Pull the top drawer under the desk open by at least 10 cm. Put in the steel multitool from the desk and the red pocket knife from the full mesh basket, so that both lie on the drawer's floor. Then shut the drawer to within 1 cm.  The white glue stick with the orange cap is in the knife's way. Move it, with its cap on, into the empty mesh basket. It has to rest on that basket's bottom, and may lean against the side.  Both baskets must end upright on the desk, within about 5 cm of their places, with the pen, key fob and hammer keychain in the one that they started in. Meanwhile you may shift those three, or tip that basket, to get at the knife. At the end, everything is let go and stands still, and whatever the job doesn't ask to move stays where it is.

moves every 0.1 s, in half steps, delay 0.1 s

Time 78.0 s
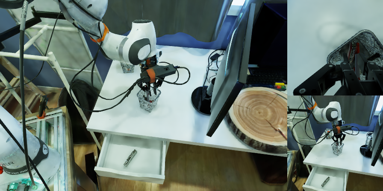C551 R513663385514598483406508467023e436521341

R488542495506494506500
R492540496506496506500
R494528498506496504500
R494522500506498504500
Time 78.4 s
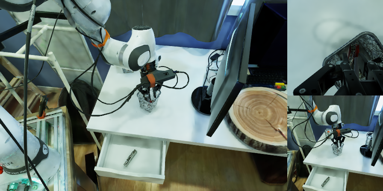C551 R513669384514598485407508465023e439523342

R496518500506498504500
R496518500506498504500
R498520500506498504500
R498522500506498504500
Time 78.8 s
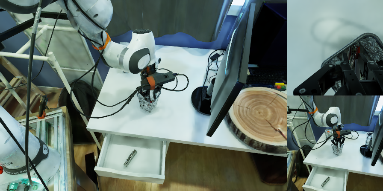C551 R513672383514598485407508465023e440525344

R498518500504498504500
R496512502504498504500
R498506504504498504500
R498504506506498504500
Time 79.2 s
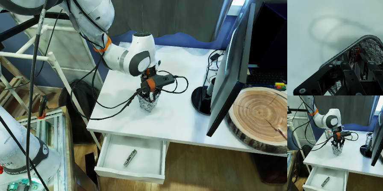C551 R512674382514598485407508465023e441526344

R498502506506498504500
R498502506506498504500
hold
hold
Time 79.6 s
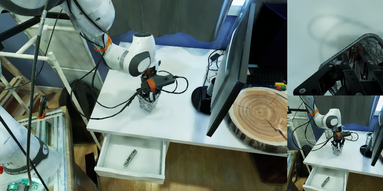C551 R512674383513598486407507465023e441526344

hold
hold
hold
hold
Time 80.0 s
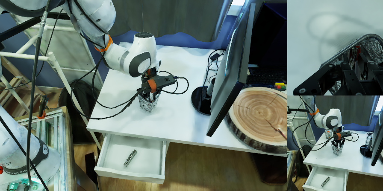C551 R512674383512598487407507464023e442526344

hold
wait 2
R500500498500500500477
R500500498500500500477
R500500498500500500481
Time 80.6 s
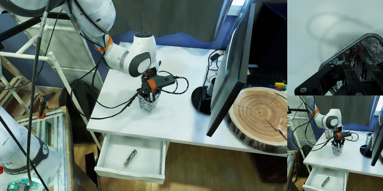C551 R512674383512599488407507464017e442526344

R500500498500500500485
R500500498500500500485
R500500498500500500485
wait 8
R498482500
R498466498
R500442496
R500420492
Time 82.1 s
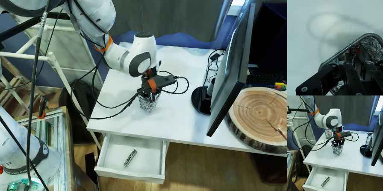C551 R513674383512599488407507464015e441525343

R497398484
R493386478
R492376466
R492370456
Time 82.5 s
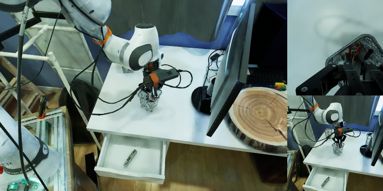C551 R515663383513599489407508464015e438520338

R489370429498504504490
R485372407498508506490
R473410393500514510490
R463444388503518512490
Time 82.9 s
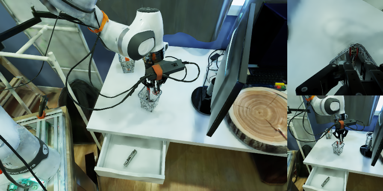C551 R517647375512599489406508466015e431513328

R455476390505520516490
R460490420503516512490
R460494424503516512490
R462494424505518512490
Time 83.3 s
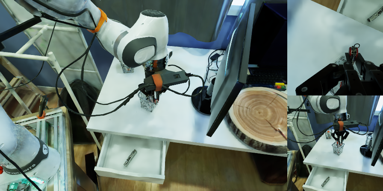C551 R514644360506599491403503475015e427509319

R460494414507520514490
R467490430505516512490
R467490428505516512490
R466490426507518512490
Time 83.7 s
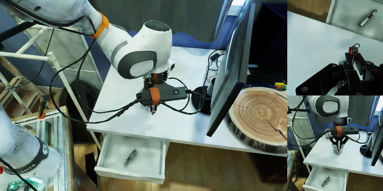C551 R511645349500600493401499484015e426508315

R462494416507520514490
R465490432505516512490
R465498432507516514490
R465508434509520516490
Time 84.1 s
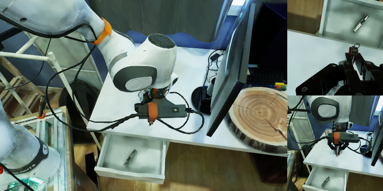C551 R508647338495600497400495493015e425507312

R464516426509524518490
R471512442507518514490
R476528453507518514490
R478548463509518514490
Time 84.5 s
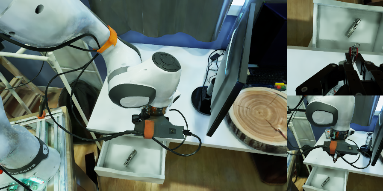C551 R505650327489599502401489503015e425507310

R480568461509520514490
R490556467506514510490
R497568476504514508490
R503576488506514506490
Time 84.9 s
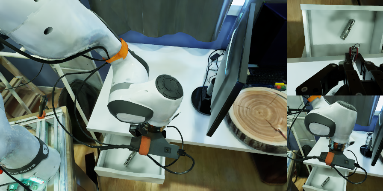C551 R501658322483598509402482512015e431509312

R506588494508516508490
R510572496504512506490
R514576499504510506490
R518582505506512506490
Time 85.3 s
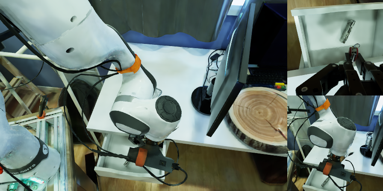C551 R499669320481597514404479519015e440514316

R518592509508514506490
R518574507506510506490
R518580505504508506490
R520584509504506504490
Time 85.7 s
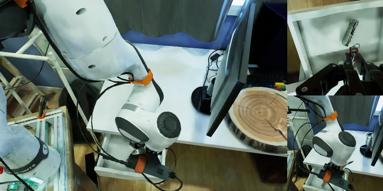C551 R499680320479596518406475524015e450521319

R519594511504504502490
R517576511
R516582509
R517580511
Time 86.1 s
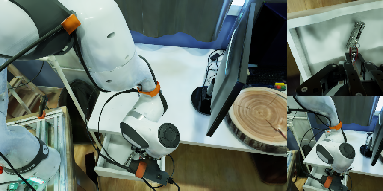C551 R499692320479596519407474526015e459528321

R517580511
R517568511
R517560511
R517552511
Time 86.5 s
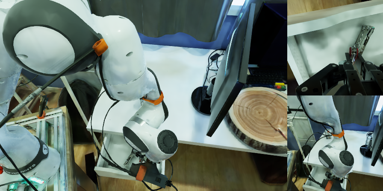C551 R499702319478596519407474526015e466536321

R517544513
R517538513
R517532513
R515528513
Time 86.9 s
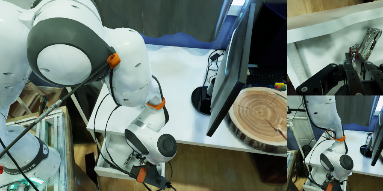C551 R500708319478596519407473526015e470541321

R515526513
R513524513
R513524513
R513518511
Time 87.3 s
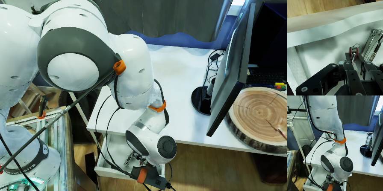C551 R500711320478596519407473526015e472544321

R513514511
R513508513
R513504513
R513502513
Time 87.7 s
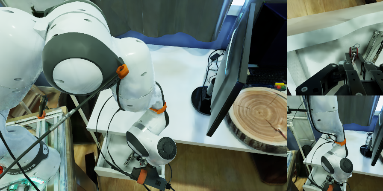C551 R500713319478596519407473526015e473546321

R513502513
R511502511
R506502506
R502502504
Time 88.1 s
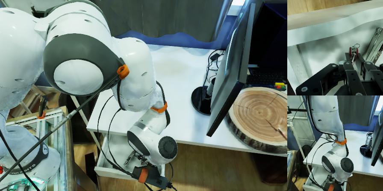C551 R502713321479596520407474526015e473546320

hold
hold
hold
hold
R498500500500502502515
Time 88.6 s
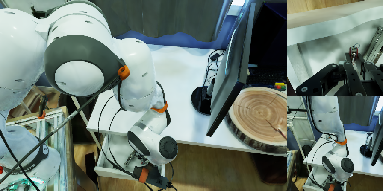C551 R502714321479596520407474526015e473546320

R498500500500502502515
R498500502500502502516
R498500502500502502507
R500498502
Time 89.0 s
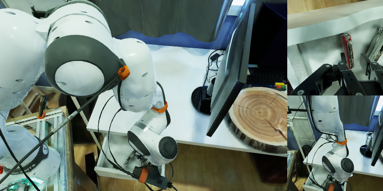C551 R502714321479596520407474526030e473546320

R500498502
hold
hold
hold
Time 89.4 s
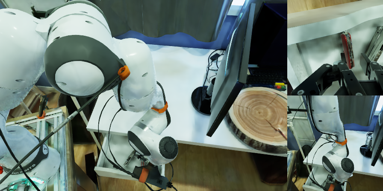C551 R502714321478596520407473526030e473546320

hold
hold
R498480498
R498462498
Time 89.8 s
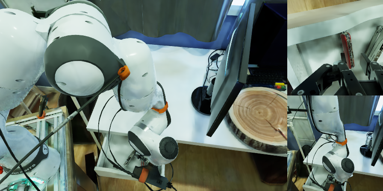C551 R502714321478595521408473527030e473546320

R494428492500504506500
R489398485501508512500
R474382463503518520500
R461378446505524528500
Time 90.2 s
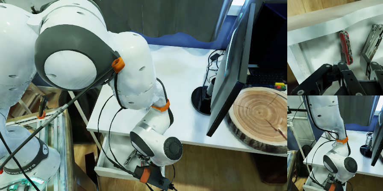C551 R503707320475594522410469530030e471542320

R450408425504528532490
R444438415506528532490
R450468427505522526493
R452490426507524526490
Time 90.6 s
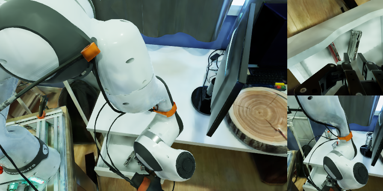C551 R498695309465589529421455541020e467535315

R458502424507524528490
R469508438507520524494
R479538447505516522500
R486564457505514520500
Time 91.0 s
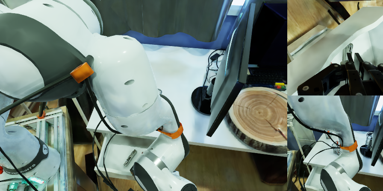C551 R492694299459583538433444549010e469537308

R488574465505510518500
R493590478505508514500
R498600490505508512500
R506606500506510510500
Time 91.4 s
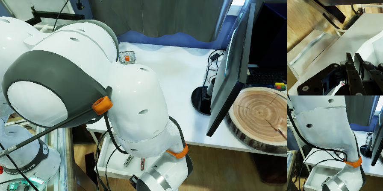C551 R489703293454579542440438551010e475547304

R509606512506510510500
R511604519508510508500
R514576537506508506500
R518550549504506502500
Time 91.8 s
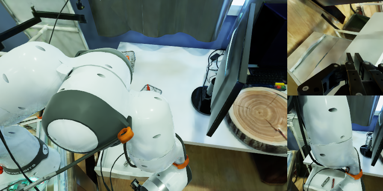C551 R489716294452575545446434552010e481559301

R521526571510510504500
R524510587514516507500
R523504599520520509500
R526504613523524511500
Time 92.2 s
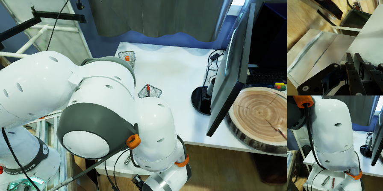C551 R490721302451572549450431552010e482565301

R525502599522522509500
R527502601522522509500
R527502603521524511500
R526502589520522509500
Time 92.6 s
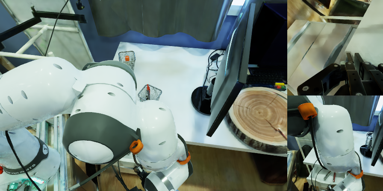C551 R491721314452565559458424550010e483568300

R527502595522522509500
R529502600523524511500
R526502587520522509500
R526502587520522509500
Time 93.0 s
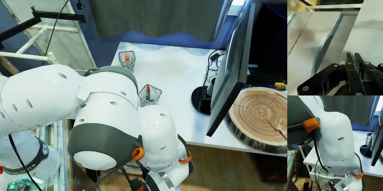C551 R493721326454557568467418547010e484572299

R526500581518520509500
R524500573518518507500
R523500565514514505500
R521500557510512502500
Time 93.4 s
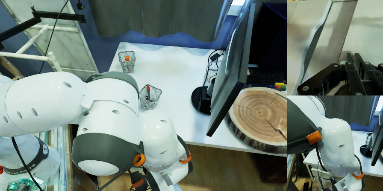C551 R495721335457550575474414543010e484575298

R518500543506508502500
R516498539506506502500
R514500537504506500500
R514500537504506500500
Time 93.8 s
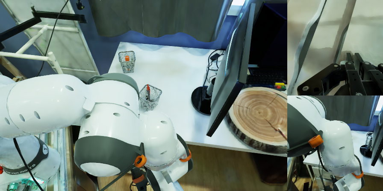C551 R496721340458548577475412541010e484577298

R514500539504506500500
R514500539
R514500539
R512502535
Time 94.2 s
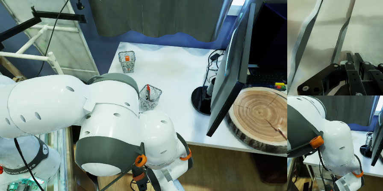C551 R496721342459547578476412540010e484577298

R511502529
R509504524
R507504522
R507504520
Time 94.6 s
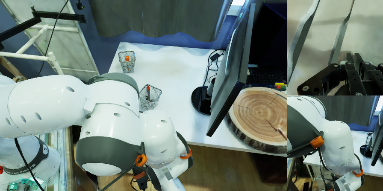C551 R497721344459547578476412540010e485577298

R507504520
R507504518
R505504512
R506504506
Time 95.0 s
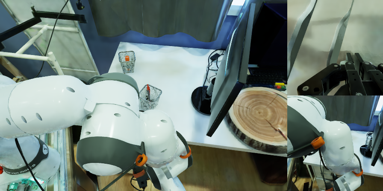C551 R497721345459546579477411540010e485577299

R503504488
R499504470
R498504454494500498510
R495504438488500495510
R489504429479500489531
R487502431471498485524
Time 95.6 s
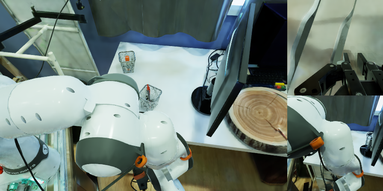C551 R498721343460547579477412541021e485577298

R483492447475498487521
R478484453475496485537
R476482455475496485528
R474484455475494485525
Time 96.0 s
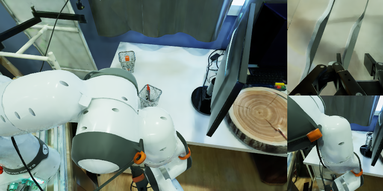C551 R499724337464559573473419552048e484573299

R474484459479494487518
R476484459479494487527
R478486457479494487518
R478486455479494487517
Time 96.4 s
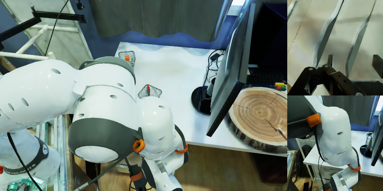C551 R498724334467567567470426560075e483568302

R478484459483494489508
R478484465486494491500
R479484471492492492500
R481484473494492494500
